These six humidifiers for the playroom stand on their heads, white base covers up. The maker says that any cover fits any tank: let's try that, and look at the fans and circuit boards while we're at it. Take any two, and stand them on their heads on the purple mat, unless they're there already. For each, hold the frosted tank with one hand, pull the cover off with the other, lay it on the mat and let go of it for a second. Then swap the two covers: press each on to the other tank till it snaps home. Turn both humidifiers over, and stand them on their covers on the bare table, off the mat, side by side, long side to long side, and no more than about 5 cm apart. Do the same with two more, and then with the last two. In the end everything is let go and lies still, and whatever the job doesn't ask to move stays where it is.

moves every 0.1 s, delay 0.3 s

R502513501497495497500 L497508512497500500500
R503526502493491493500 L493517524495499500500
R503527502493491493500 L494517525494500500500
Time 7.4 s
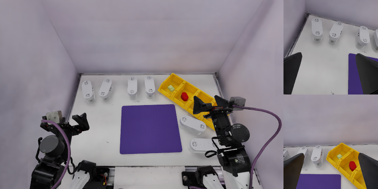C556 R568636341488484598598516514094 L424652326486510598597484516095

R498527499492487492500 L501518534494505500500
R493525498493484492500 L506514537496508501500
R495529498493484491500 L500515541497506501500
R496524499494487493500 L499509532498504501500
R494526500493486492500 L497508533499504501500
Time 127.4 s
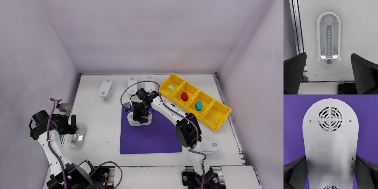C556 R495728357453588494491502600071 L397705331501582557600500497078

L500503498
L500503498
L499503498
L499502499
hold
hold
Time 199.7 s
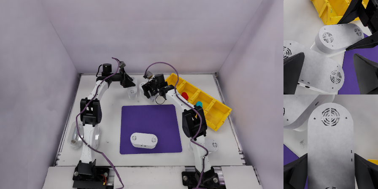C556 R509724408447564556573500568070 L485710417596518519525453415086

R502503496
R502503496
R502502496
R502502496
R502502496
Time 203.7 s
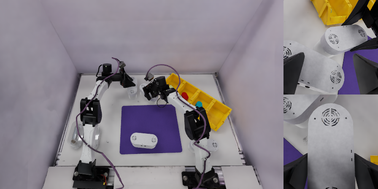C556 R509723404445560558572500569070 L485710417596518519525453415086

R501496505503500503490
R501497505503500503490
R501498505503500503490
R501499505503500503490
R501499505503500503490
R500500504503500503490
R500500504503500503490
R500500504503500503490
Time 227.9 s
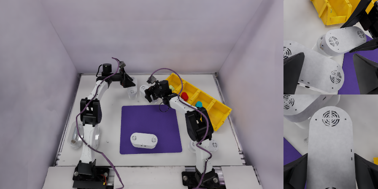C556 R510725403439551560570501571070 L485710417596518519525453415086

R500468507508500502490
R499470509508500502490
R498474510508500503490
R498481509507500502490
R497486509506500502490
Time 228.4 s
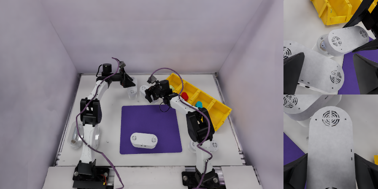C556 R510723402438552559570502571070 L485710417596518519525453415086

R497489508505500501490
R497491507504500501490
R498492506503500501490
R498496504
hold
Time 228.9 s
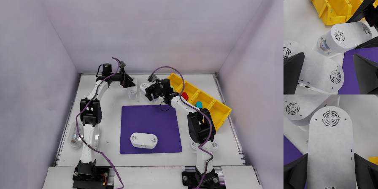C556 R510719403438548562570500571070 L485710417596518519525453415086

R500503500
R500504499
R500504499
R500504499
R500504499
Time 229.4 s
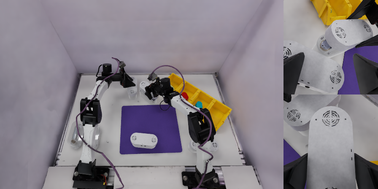C556 R510717405437546563570499571070 L485710417596518519525453415086

R500503499
R500503499
R500503499
R500503499
R500503499
R500505499
R500507499
R500508499
R500510499
R500511499499499499490
R500513499
R500515499
R500516499
R500517499
R500519498
R500521498497499500490
R501523497497499499490
R501525497496499499490
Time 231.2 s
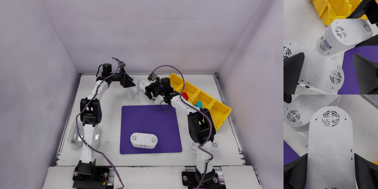C556 R510716405437545563570498571070 L485710417596518519525453415086

R501527496496499499490
R501528496496499499490
R501529496496499499490
R501530495495499499490
R501531495495499499490
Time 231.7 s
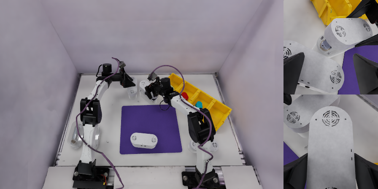C556 R510716405437544564570497571070 L485710417596518519525453415086

R502532494495499499490
R502532494495499499490
R502532494495499499490
R501532494495499499490
R501532494495499499490
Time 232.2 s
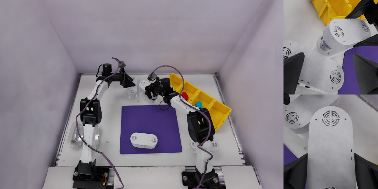C556 R509717406437544564570497571070 L485710417596518519525453415086

R501532494494499499490
R501532494494499499490
R501532494494499499490
R501531494495499499490
R501530494495499499490
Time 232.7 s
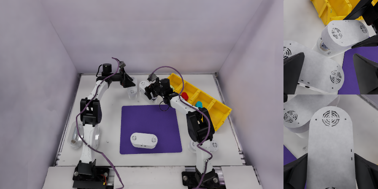C556 R509719406437544564570497571070 L485710417596518519525453415086

R501529494495499499490
R501531494495499499490
R501530493495499499490
R501529493495499499490
R501528493495499499490
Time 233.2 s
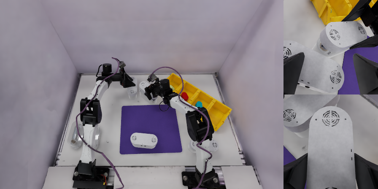C556 R509720406437544564570497571070 L485710417596518519525453415086

R501527493495499499490
R501528492495499499490
R501526493495499499490
R501521493495500499490
R502520494495500498490
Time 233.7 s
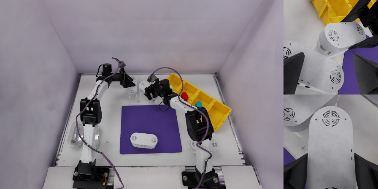C556 R509722407437544564570497571070 L485710417596518519525453415086

R502520494495500498490
R502520494494500498490
R502519494494500498490
R502519494494500498490
R502519494494500498490
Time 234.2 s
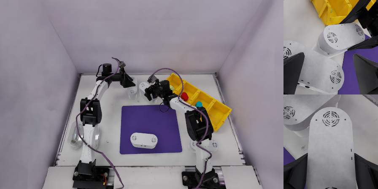C556 R509722406436542564569497572070 L485710417596518519525453415086

R502518494494500498490
R502510496496500498490
R501502497497500499490
R501494498499500499490
R501488498500500500490
R501484498
R501480498501500500490
R502482496500500500490
R503484495499500500490
R503486493497500500490
R504487491496500500490
R504487492496500500490
R504487492497500500490
R504486492497500500490
R504487493497501500490
R504487493497501500490
R504487493497501500490
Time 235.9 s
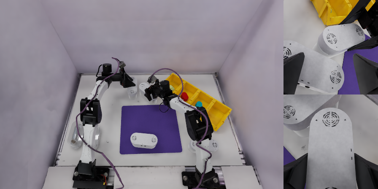C556 R509723406436543564569497572070 L485710417596518519525453415086

R504487494
R502483497
R500479502503500502490
R499480505505500502490
R499484507505500502490
R498488507505500502490
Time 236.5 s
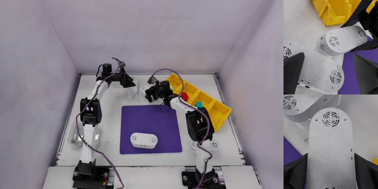C556 R510724403437549560569501572070 L485710417596518519525453415086

R497490506504500502490
R497491506504500502490
R497491505504500502490
R497493504503500501490
R498495503
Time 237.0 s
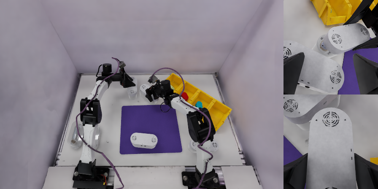C556 R511722403437548561570500572070 L485710417596518519525453415086

R499497502
R499497501
R499498501
R499498501
R499498501
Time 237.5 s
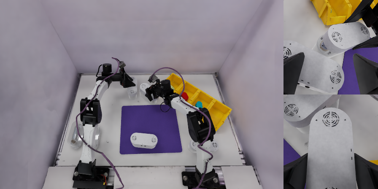C556 R510721404436545562570500572070 L485710417596518519525453415086

R499498501
hold
hold
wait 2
R499503499
R499505499500500500490
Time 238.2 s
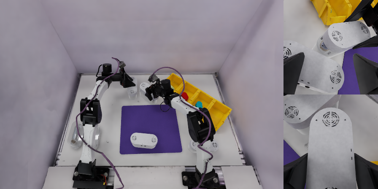C556 R510720404436545563570499572070 L485710417596518519525453415086

R499506499
R498508499501500501490
R498510498
R498513497
R499517495
R500521494
R501524493497500499490
R502527493496500499490
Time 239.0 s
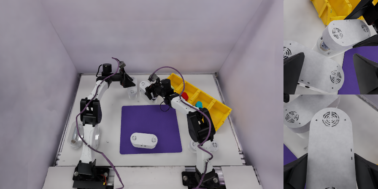C556 R510717406436541564570498571070 L485710417596518519525453415086

R502528492496500499490
R501529493495500499490
R500529492495500499490
R501530492495500498490
R501532492495500498490
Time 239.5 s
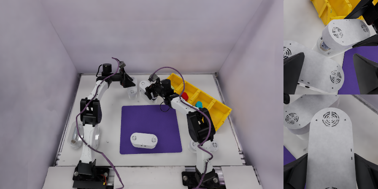C556 R509718406435539565570497571070 L485709417596518519525453415086

R501534492494500498490
R501535492494500498490
R502536492494500498490
R502538492494500498490
R502540492494500498490
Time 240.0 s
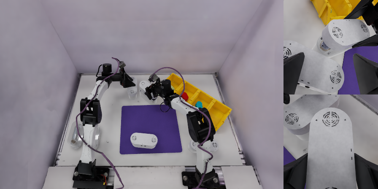C556 R509717406435539566570497571070 L485709417596518519525453415086

R501541492493500498490
R501542492493500498490
R501543492493499498490
R502545491493500497490
R502547491492500497490
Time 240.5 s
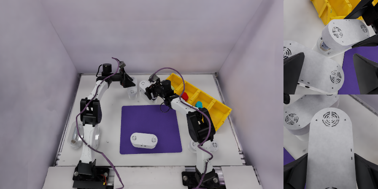C556 R509717406435538566570496571070 L485709417596518519525453415086

R501547490492499497490
R502547491492500497490
R502546491492500497490
R501546491492499497490
R502546491493500497490
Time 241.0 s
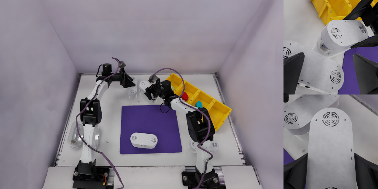C556 R509719407435537566570496571070 L485709417596518519525453415086

R502545491493500497490
R502543491493499497490
R502541491493500497490
R502541491493500497490
R501540491493499497490
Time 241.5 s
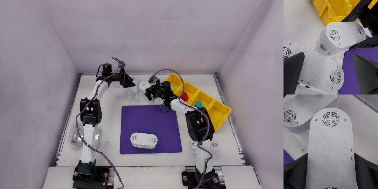C556 R509721407435537566570496571070 L485709417596518519525453415086

R502541491492500497490
R502538491493500497490
R500500500500500500490
R500500500
hold
R499502499
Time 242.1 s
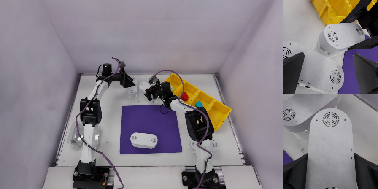C556 R509722407435537566570496571070 L485709417596518519525453415086

R500496500500500500490
R500490500502500501490
R500486500
R499482500503500501490
R499482500503500501490
R499482499
R500483498
R502483496502500502490
R503483494502500503490
R503483492501500503490
R503483491501500504490
R504482491501500504490
R503482493501500504490
R502481496503500504490
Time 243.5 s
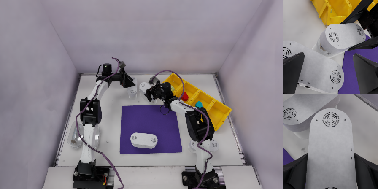C556 R509722406435537566570497571070 L485709417596518519525453415086

R502481499504500503490
R502484500504500503490
R502485500503500503490
R502487500503500502490
R502490499503500502490
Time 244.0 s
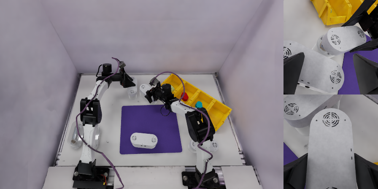C556 R510724404434537565570499571070 L485709417596518519525453415086

R503493499
R503494499
R502495500
R502496500
R502499499
